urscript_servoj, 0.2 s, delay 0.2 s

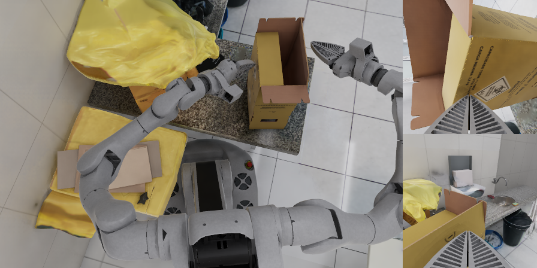R joints -95 -65 30 -97 49 -35 49, 600 -399 459, 77 53 -37, 57 -82 0, 0. L joints 41 32 58 -108 37 4 -37, 595 -190 382, 51 -76 -41, -22 34 -91, 0. Camera -46 30 1442, 34 -1 -94, -9 -100 -2
servoj([-1.6623, -1.1336, 0.5295, -1.6927, 0.8531, -0.6120, 0.8516]) # right
rq_move(255) # right
servoj([0.7190, 0.5630, 1.0114, -1.8936, 0.6501, 0.0680, -0.6463]) # left
rq_move(255) # left

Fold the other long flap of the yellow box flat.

servoj([-1.6600, -1.1323, 0.5231, -1.6936, 0.8524, -0.6127, 0.8477]) # right
servoj([0.7190, 0.5619, 1.0124, -1.8920, 0.6521, 0.0680, -0.6463]) # left
